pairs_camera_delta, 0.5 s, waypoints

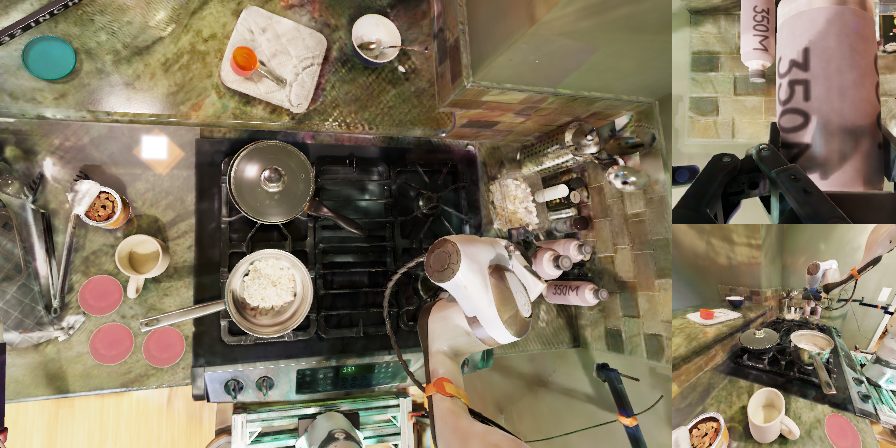R 428 85 767, 76 9 64, 0 -99 15, 65. Camera 929, 23 -13 -96

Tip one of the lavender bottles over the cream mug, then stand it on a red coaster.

position x=-214 y=-126 z=-33 rotation rx=+3.1 ry=-11.9 rz=-26.3 grip=-39
